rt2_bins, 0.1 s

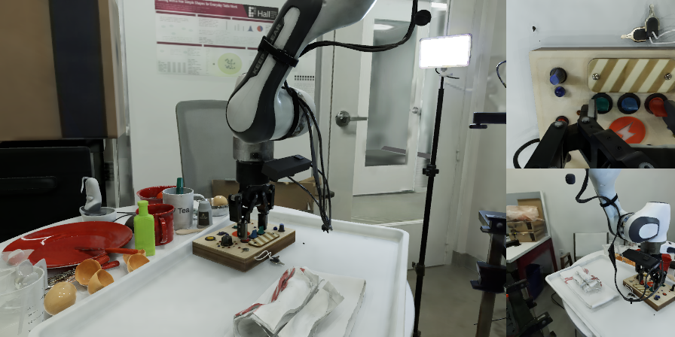R 634 -178 48, 0 0 -100, 25 97 0, 69. Camera 351 487 328, 38 -90 -18, -92 -39 1

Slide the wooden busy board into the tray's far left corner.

0 128 135 128 128 128 133 171
